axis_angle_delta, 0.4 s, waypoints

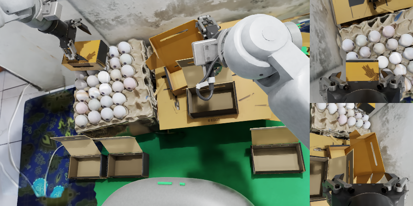R 531 -85 400, 49 44 -75, 81 10 58, 97. L 611 314 323, 12 -10 -99, -99 1 -12, 96. Camera 161 -203 1006, 32 33 -89, 10 -94 -32

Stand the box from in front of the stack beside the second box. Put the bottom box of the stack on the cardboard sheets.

right position: -1.8 -0.4 -0.6; rotation: -0.34 0.26 0.90 8.5; gripper: 9.1
left position: 0.0 -0.2 -0.4; rotation: 0.20 -0.48 0.85 0.1; gripper: 9.7
